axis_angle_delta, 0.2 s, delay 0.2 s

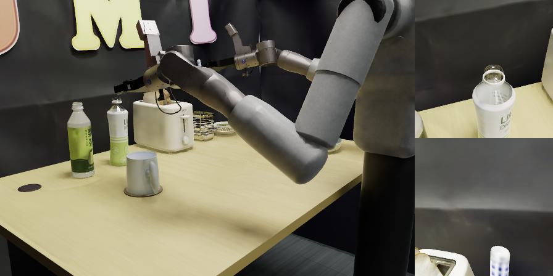R 738 -126 272, 87 44 -23, 39 -89 -25, 11. L 573 343 249, 93 -25 -28, -27 -96 -2, 70. Camera -284 1019 377, 64 -73 -24, -76 -65 -1

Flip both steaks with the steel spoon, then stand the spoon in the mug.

right position: -2.9 0.1 0.0; rotation: -0.74 -0.14 0.66 5.2; gripper: 0.0
left position: -0.7 -2.9 -0.3; rotation: -0.02 0.37 -0.93 5.4; gripper: 6.6
